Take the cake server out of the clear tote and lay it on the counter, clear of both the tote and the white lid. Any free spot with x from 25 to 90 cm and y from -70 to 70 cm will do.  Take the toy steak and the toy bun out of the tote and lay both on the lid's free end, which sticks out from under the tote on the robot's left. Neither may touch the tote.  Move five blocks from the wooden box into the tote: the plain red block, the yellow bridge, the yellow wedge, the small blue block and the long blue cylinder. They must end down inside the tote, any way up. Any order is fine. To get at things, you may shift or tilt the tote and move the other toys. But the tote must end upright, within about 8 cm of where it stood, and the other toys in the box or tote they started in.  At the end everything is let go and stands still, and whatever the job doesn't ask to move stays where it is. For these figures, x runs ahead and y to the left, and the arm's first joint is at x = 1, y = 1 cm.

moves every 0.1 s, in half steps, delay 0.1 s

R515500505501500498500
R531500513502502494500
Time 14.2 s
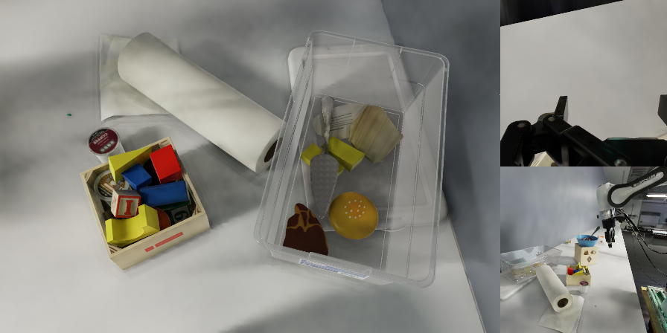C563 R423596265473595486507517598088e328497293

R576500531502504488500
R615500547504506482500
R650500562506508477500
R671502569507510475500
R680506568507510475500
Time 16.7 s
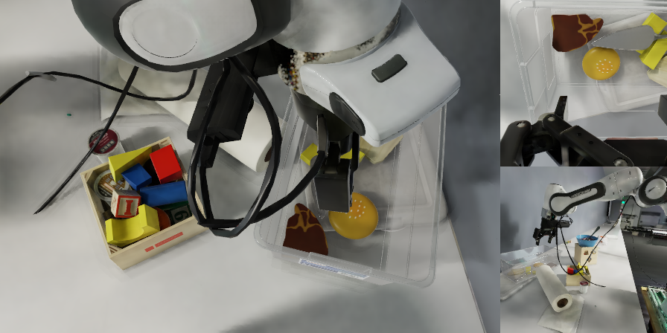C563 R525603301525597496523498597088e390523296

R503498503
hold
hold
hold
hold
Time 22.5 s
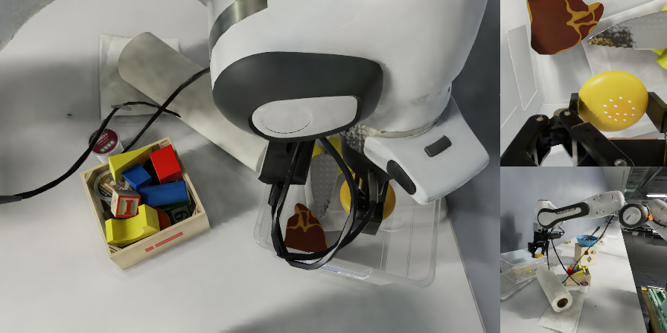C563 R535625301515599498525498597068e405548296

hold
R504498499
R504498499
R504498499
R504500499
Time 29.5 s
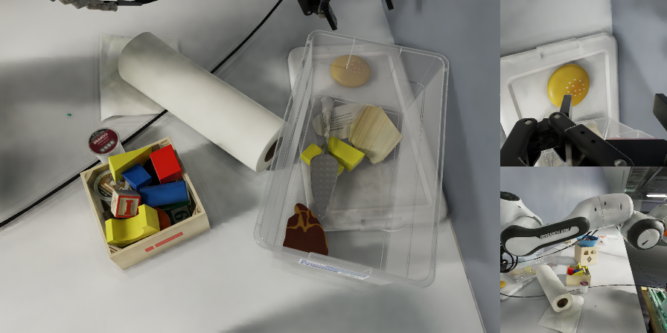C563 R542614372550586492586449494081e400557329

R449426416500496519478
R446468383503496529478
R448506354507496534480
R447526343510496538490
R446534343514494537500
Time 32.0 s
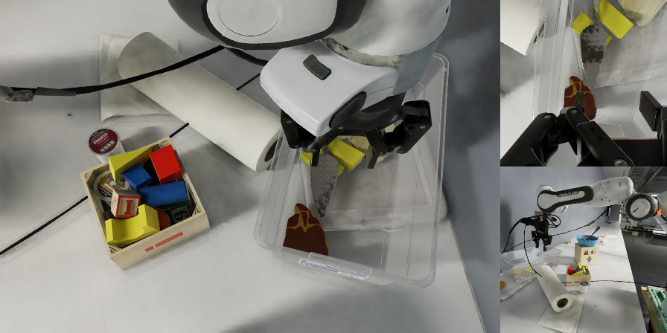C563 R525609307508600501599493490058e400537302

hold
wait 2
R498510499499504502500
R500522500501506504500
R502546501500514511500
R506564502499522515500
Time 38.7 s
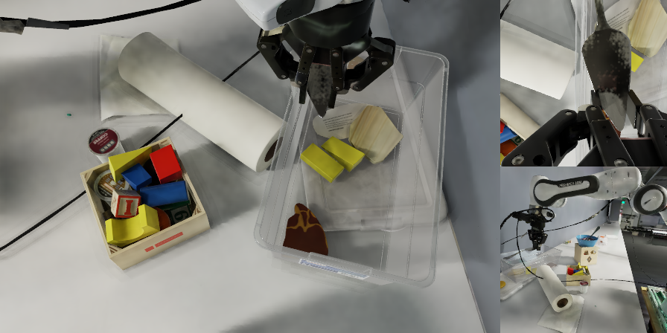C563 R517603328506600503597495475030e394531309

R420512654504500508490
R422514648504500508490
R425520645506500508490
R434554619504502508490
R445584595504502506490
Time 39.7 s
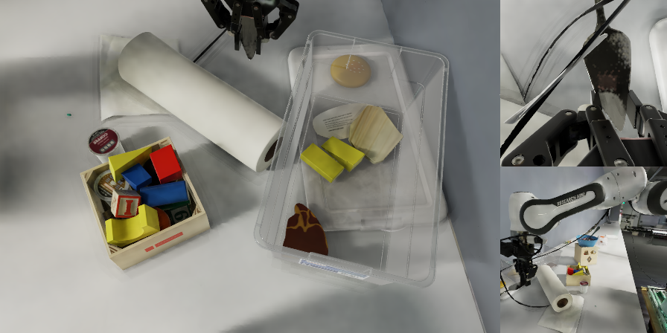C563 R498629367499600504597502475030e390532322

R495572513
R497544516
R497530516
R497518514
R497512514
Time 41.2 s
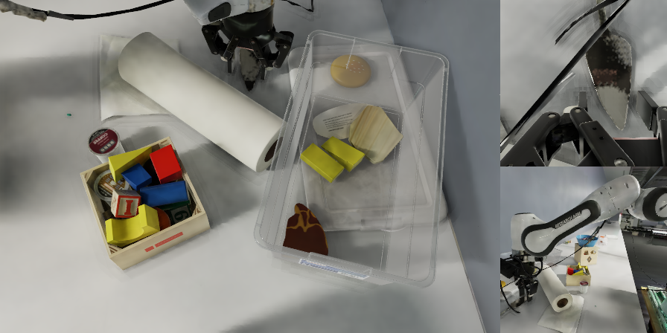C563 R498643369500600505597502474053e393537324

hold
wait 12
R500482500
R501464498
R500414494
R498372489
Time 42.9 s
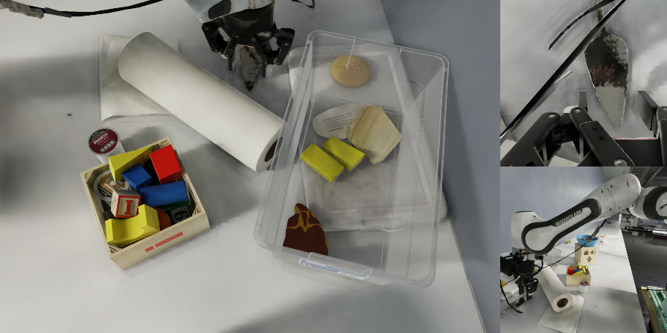C563 R498640369500600506597501475053e392535323

R497336478
R501316466
R509344444497484503500
R518382426494468504500
R528436410492442506510
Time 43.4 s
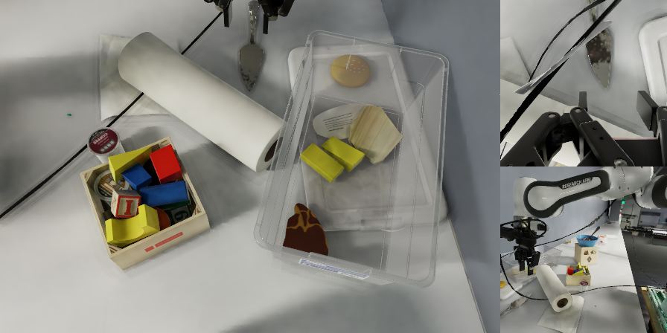C563 R498611365500600508598502479053e387526318

R536472405489424507510
R544498399487410508507
R551512397487404508500
R559518394487402506500
R562522391487400506500
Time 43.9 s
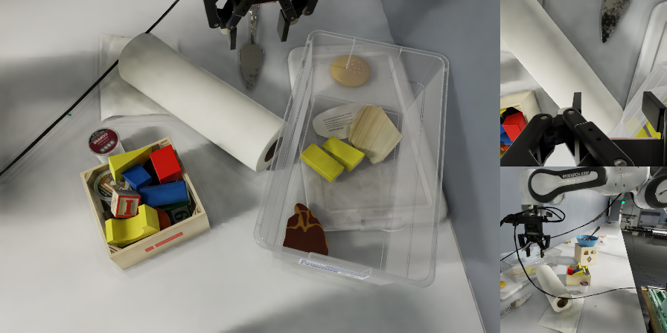C563 R501603346493600503595505530063e390527312

R561520388487400506500
R559518387487400506500
R559516387487400506500
R558514385487400508500
R556514384487402508500
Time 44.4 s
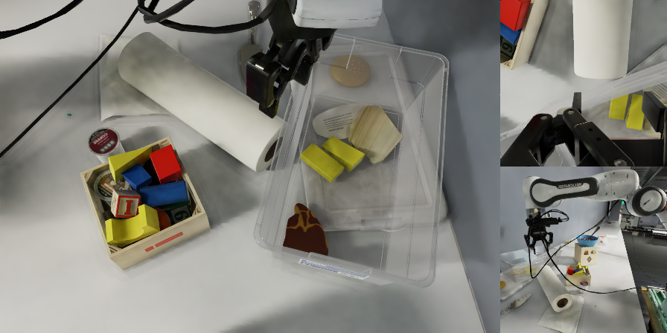C563 R509606325492599494557510582063e397535307

R556514384487402506500
R553514392487408506500
R551514399487414506500
R545512422489434502500
R537510443491452501500
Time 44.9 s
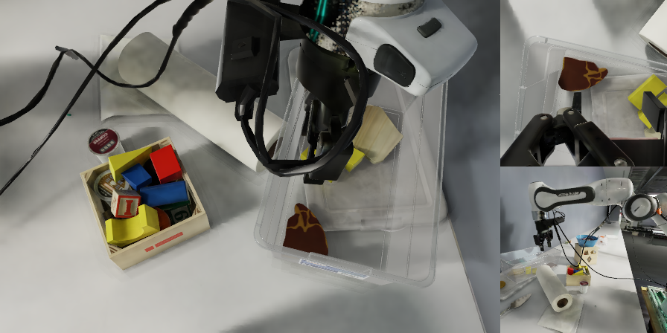C563 R516607305494599485500515599063e401540301

R530510468492472499500
R526508482492486497500
R525508490491494497500
R524508492491498495500
R522508491491500495500
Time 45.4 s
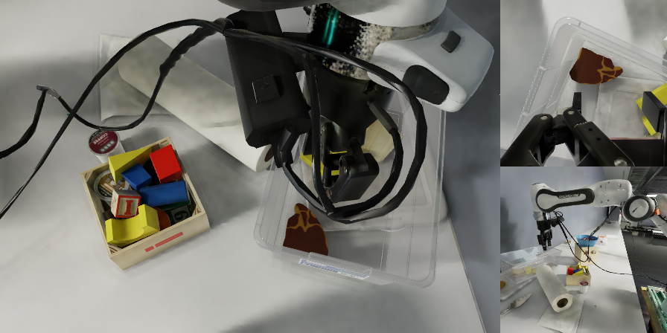C563 R518607301495599484484515598063e402541300

R522508491493500495500
R520508492493502495500
R518502496
R513496498
R508490503
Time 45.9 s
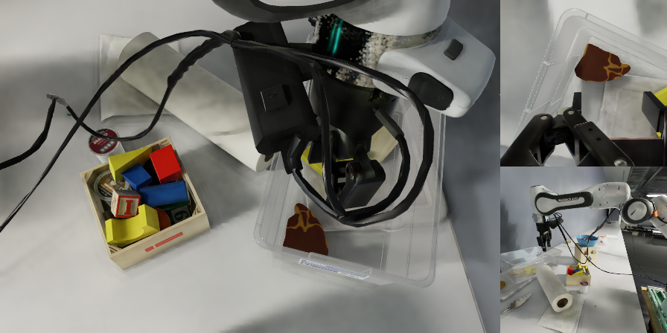C563 R520609299496598481483518597063e403544300

R503490503
R499492502
R496498501
R494502498
R492502497
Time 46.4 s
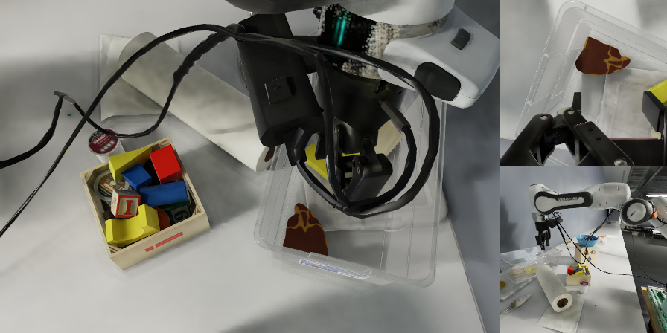C563 R521608300498598481484519597063e404545300

R492502497
R492502497
R492500497
R492500497
R494500498
R494500498
hold
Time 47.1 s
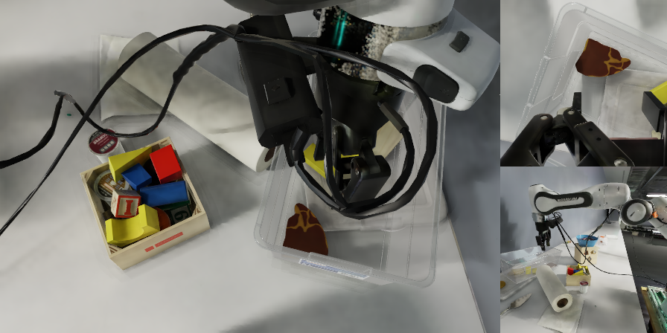C563 R521608299497598481485519597063e404545300

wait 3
R497496501
R498496499
R496514501501498504500
R495534502500498506500
R490580503498498512500
R490620505498498516500
R492636504499498515500
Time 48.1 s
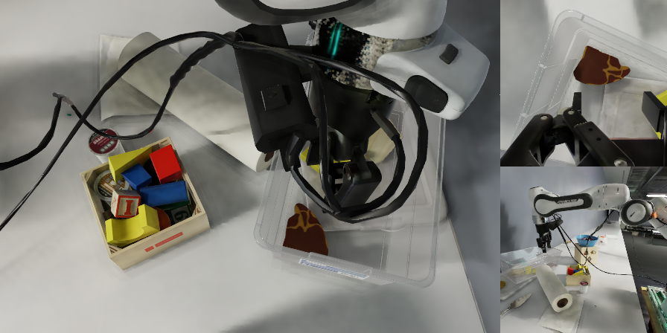C563 R519613299493598480484519597063e404546300

R497636503498498512500
R504610499
R513584500
R515558499
R516544497
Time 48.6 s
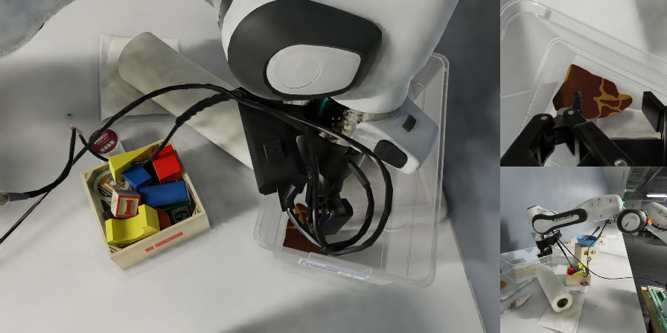C563 R515634300485596479481518597063e407554301

R515528499
R515520499
R517514495
R517512489
R521512488501494496500
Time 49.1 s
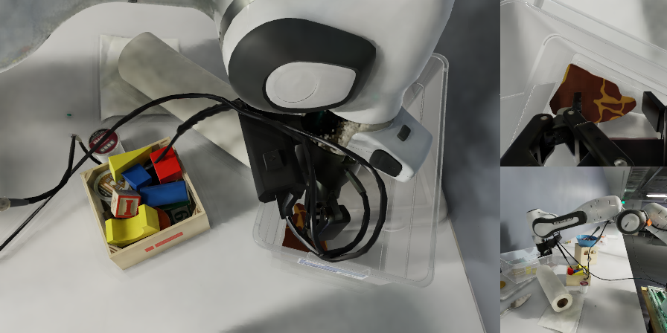C563 R515637299485596478481519596063e407554301

R524512487503486497500
R531512490504470495500
R537512492505458493500
R539514493506450494500
R536512496506446494500
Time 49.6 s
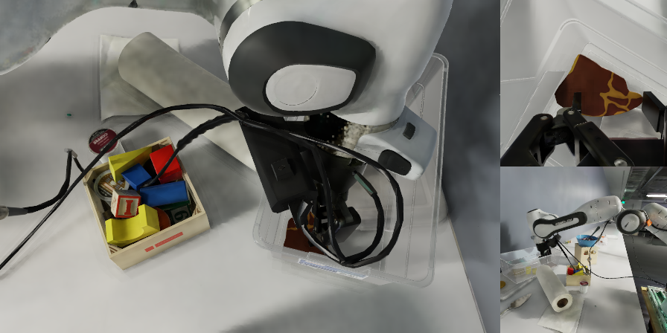C563 R518637297489597476470520593063e407554301

R534512499509444493500
R535512502510442489500
R535512502513436488500
R535512504515430488500
R532512505514434490500
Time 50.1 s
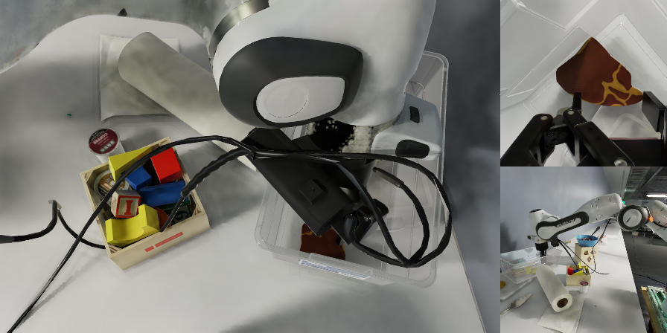C563 R525637297502597478441520578063e406550299

R530512504513438492500
R529512502508456494500
R526512499506472496500
R519498500506484496500
R513484505506488496500
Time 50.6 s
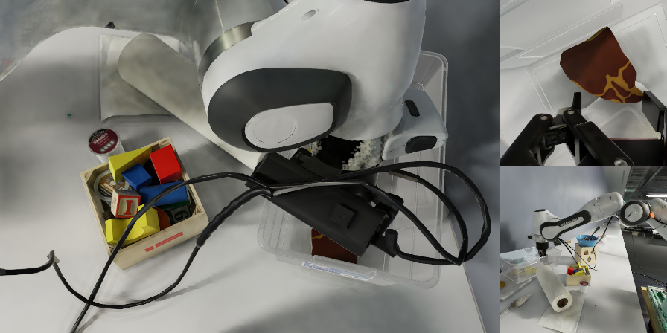C563 R528637298510598483422518560063e405547296

R503472503507480505518
R493458502510470514518
R490458499510470519516
R494460498511474517507
R504476501511482510500
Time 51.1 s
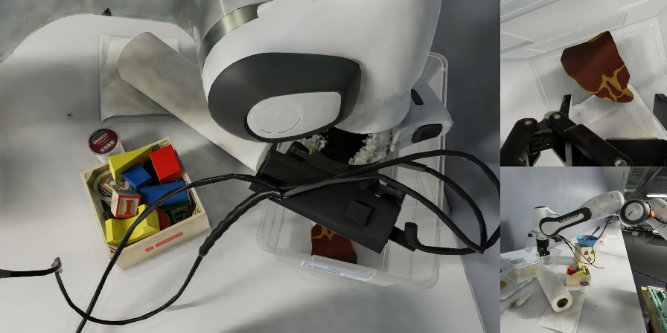C563 R526633298505599485415512551081e405546295

R511492506511488504500
R514502507512492502500
R514506507510496501500
R515506505511496500500
R515506505511496500500
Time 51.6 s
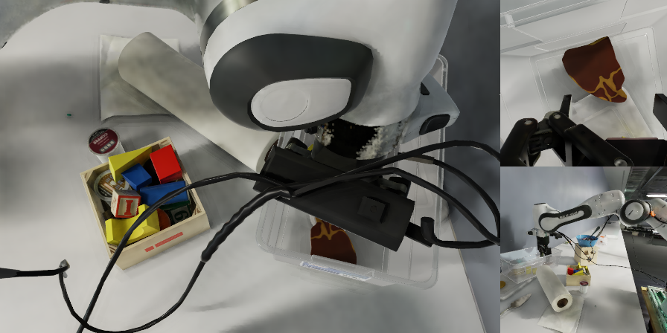C563 R525630298503599485412509546081e405547294

R518504504511498500500
R517498500507500498500
R517492500
R512488502
R505490504
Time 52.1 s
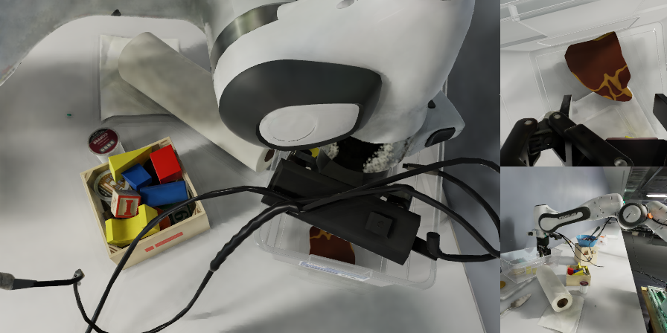C563 R527632298502599490411507546081e406550293

R501492503
hold
hold
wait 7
R497502497
R497502497
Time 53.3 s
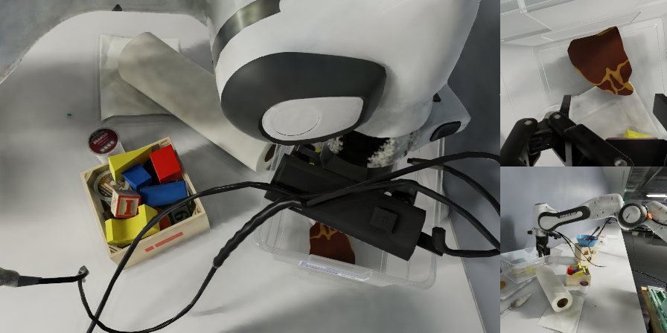C563 R527630298503600490411507546081e406550293

hold
hold
hold
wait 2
R500498494500490500500
R498502487499482502500
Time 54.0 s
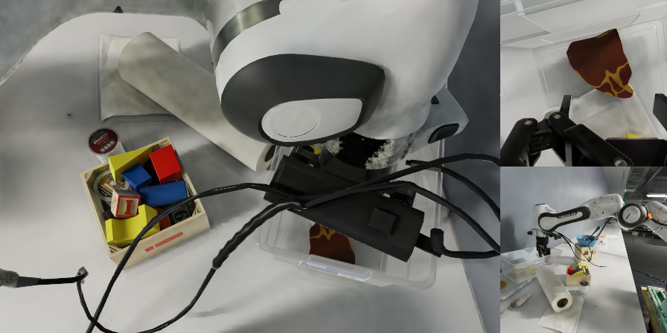C563 R527631298503599490411507545081e406550293

R497506473501462504500
R495512460501448509500
R495516454501440509500
R494518451502438511500
R496522464503450510500
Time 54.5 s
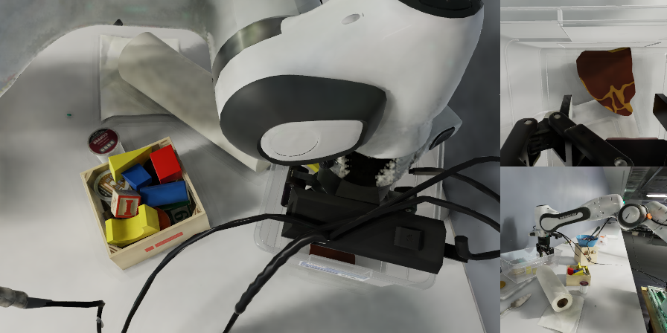C563 R526632293501599490403503522081e406551292

R500526477504464508500
R501530490503478503500
R503536497502486501500
R507536498502492501500
R511536500503494499500
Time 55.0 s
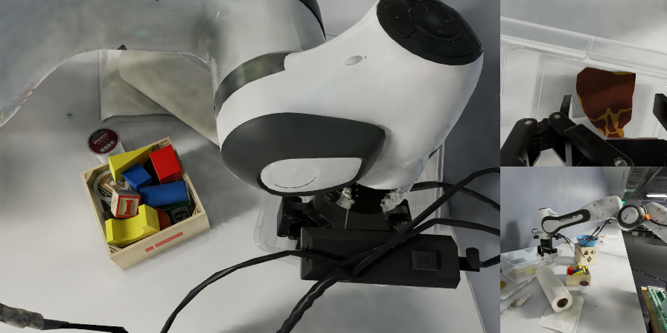C563 R524637289498599490400499505081e407552290

R513526498503496497500
R515518499504496495500
R516510497504496495500
R514506496503496497500
R513504498503496497460
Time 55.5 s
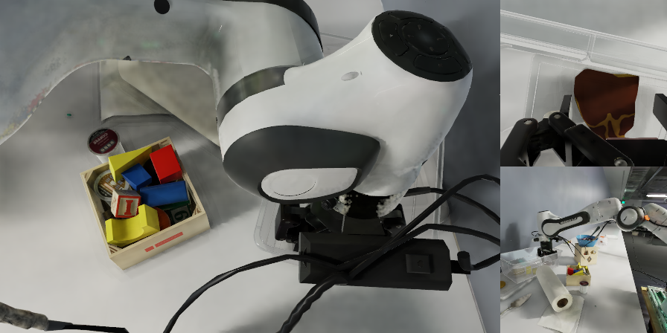C563 R524640290498599490400498504081e407553290

R513502498503496497460
R513502498501496496460
R511502498501498496460
R511490504501498498460
R510478508501500498460
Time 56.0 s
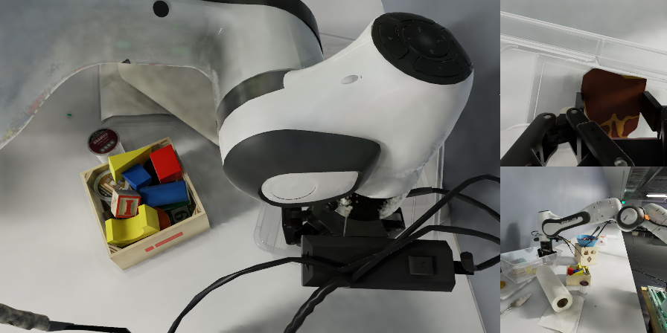C563 R525640289499600491400499503058e407553289

R509448516501500498460
R507420522500500500460
R502416520
R498420518
R495446513
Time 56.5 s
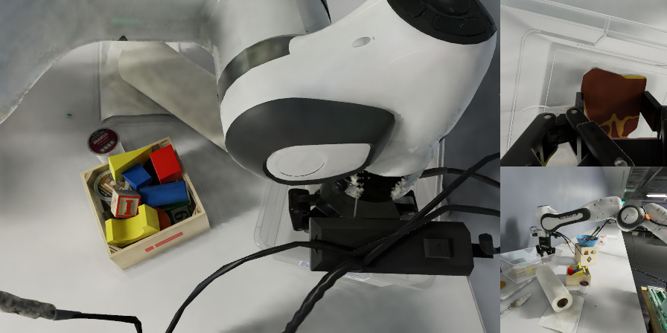C563 R527631292501600492400501503058e407553290

R493470508
R492486504
R493492502
R493492502
R493492502
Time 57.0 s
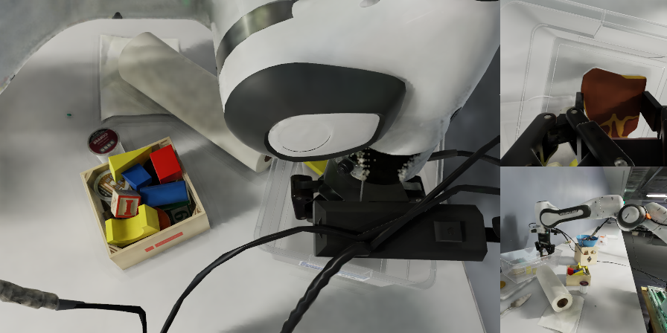C563 R527627293501600491400501503058e407552291

R497492503
R499494504
hold
hold
R503504499
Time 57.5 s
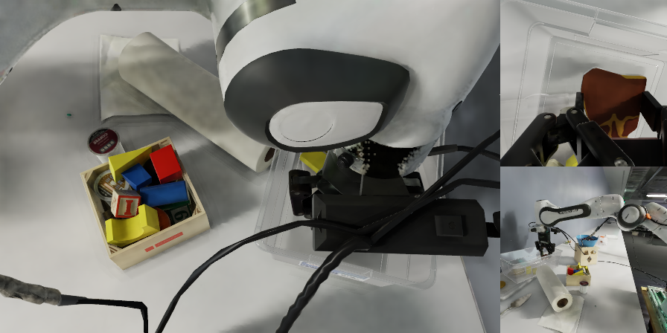C563 R526625294499600491400499503058e407552291

R503506497
R503506497
R503504497
hold
hold
hold
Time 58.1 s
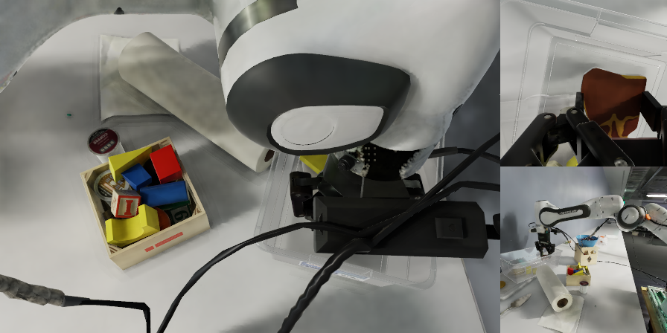C563 R526626293499600491400499503058e407553291

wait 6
R497482508501498498490
R497466514501496496490
R494420536498490493490
R491380556498486489490
R484368598496482488490
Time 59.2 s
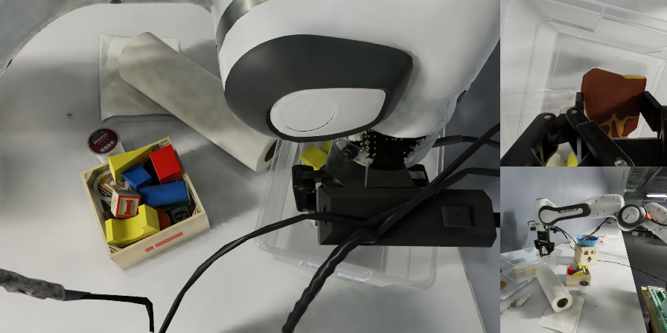C563 R527622295502600491400502500058e406551293

R475374631496480488490
R465416659494482492490
R462456671494484494490
R464486674492488493490
R469498671493490491490
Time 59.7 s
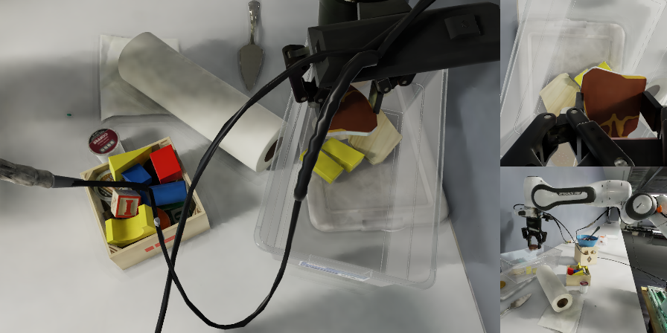C563 R526602323511599491401510487058e402542302

R475498672494490487490
R481494672496490486490
R488496670497490484490
R495498668500490483490
R509530637502494484490
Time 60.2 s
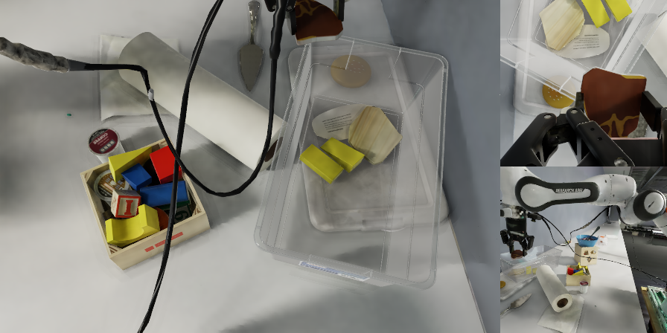C563 R520601357517598488404514477058e399543315

R518560604501498485490
R531612549501502490490
R542648508503504492490
R544654484502504494490
R540644476501504496490
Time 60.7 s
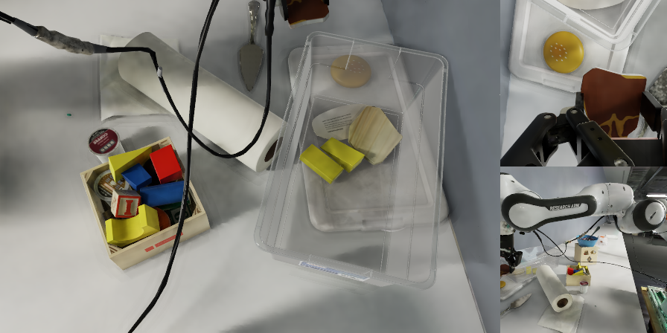C563 R520616373521597488405517472058e400551323

R530610481501504496490
R523578489504504495490
R520548497505504493490
R520530498505504493490
R515514499502504494490
